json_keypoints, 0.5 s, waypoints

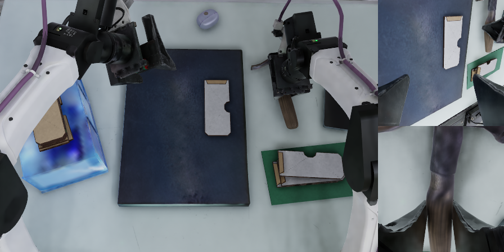R 452 -221 27, 33 6 -94, 15 -99 -1, 31. L 421 85 177, 42 -51 -75, 3 -82 57, 84. Camera -4 2 880, 39 1 -92, 2 -100 0
{"right": {"points": [412.6, -227.8, 140.2, 448.3, -195.4, 27.4, 456.1, -246.0, 26.9]}, "left": {"points": [370.5, 145.9, 267.6, 422.2, 42.4, 206.5, 419.1, 127.8, 147.5]}}

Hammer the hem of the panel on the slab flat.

{"right": {"points": [410.3, -228.5, 131.1, 444.2, -203.9, 17.0, 449.9, -241.7, 17.0]}, "left": {"points": [370.6, 146.0, 267.5, 422.1, 42.6, 206.5, 419.2, 127.7, 147.6]}}
